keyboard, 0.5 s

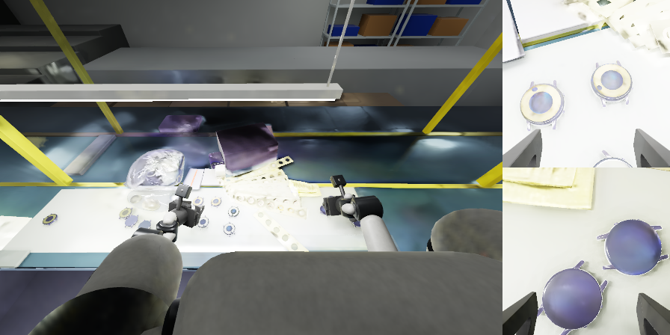R 327 629 400, -2 83 56, 99 -5 11, 61. L -217 594 372, 27 59 76, 94 0 -33, 57. Base. Camera 685, 0 72 70, 100 1 0

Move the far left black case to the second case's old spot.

R> d8 r1 w11 k4 q19 l3 z2
